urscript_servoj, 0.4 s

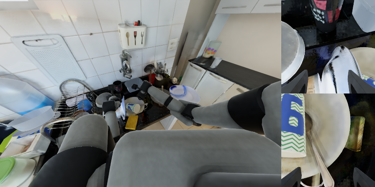R joints -22 -1 -44 -88 -30 71 -45, 553 72 64, 28 26 -93, 87 -48 13, 59. L joints 26 3 11 -145 -4 64 -8, 503 276 127, 81 12 -57, 15 -99 1, 45. Torso joints 709. Base. Camera 62 59 609, 70 2 -72, -1 -100 -4
servoj([-0.3784, -0.0167, -0.7682, -1.5413, -0.5290, 1.2398, -0.7864]) # right
rq_move(88) # right
servoj([0.4516, 0.0514, 0.1885, -2.5307, -0.0617, 1.1148, -0.1372]) # left
rq_move(127) # left
set_torso([0.709])
set_base([0.000, 0.000, 0.0000])

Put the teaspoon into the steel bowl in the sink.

servoj([-0.4879, 0.2431, -0.9294, -1.7938, -0.5367, 1.2908, -0.8304]) # right
rq_move(84) # right
rq_move(125) # left
set_base([0.000, 0.000, -0.0006])
